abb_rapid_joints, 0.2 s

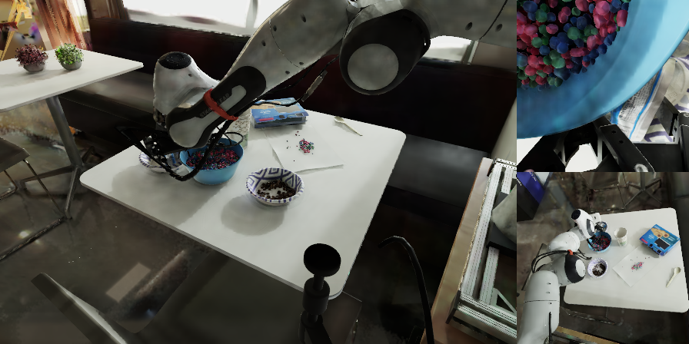R joints 16 82 -10 -46 -3 150 41, 846 145 19, 40 -9 -91, 35 93 6, 56. Camera 147 624 525, 49 -65 -57, -80 -60 0
MoveAbsJ [16.4,81.8,-10.4,-46.3,-3.4,150.2,40.6], vmax, fine, tool0;
g_MoveTo 56.0;

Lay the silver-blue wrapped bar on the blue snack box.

MoveAbsJ [16.3,81.7,-10.1,-46.5,-3.4,150.4,40.4], vmax, fine, tool0;
g_MoveTo 55.2;
